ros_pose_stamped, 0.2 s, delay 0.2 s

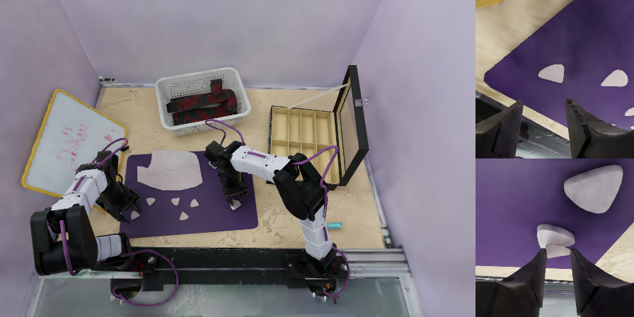R 211 -41 32, -3 -5 -100, 29 -95 4, 26. L 144 306 42, -4 -1 -100, 83 -56 -3, 44. Camera -158 -18 990, 49 -2 -87, 3 -100 4
right_pose: {position: {x: 0.2106, y: -0.0414, z: 0.0315}, orientation: {x: 0.989, y: 0.148, z: -0.017, w: 0.023}}
right_gripper: {position: 0.0263}
left_pose: {position: {x: 0.1443, y: 0.3063, z: 0.0418}, orientation: {x: -0.882, y: -0.472, z: 0.020, w: 0.007}}
left_gripper: {position: 0.0441}

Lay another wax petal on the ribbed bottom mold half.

right_pose: {position: {x: 0.2475, y: -0.0660, z: 0.0934}, orientation: {x: 0.949, y: 0.314, z: -0.004, w: 0.016}}
right_gripper: {position: 0.0201}
left_pose: {position: {x: 0.1520, y: 0.3097, z: 0.0342}, orientation: {x: -0.888, y: -0.460, z: 0.001, w: -0.002}}
left_gripper: {position: 0.0440}
